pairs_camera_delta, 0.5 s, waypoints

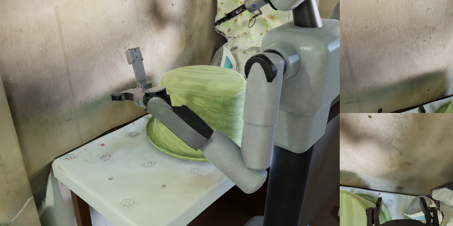R 215 -383 1509, -66 29 69, 59 -38 72, 70. L -155 -72 1240, -48 -14 87, 86 -29 42, 70. Camera 765, -3 -88 -47

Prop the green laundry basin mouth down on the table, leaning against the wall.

R: position x=+10 y=+23 z=-3 rotation rx=-6.0 ry=-3.5 rz=-5.5 | L: position x=+21 y=+1 z=+8 rotation rx=-6.3 ry=-2.3 rz=+14.1
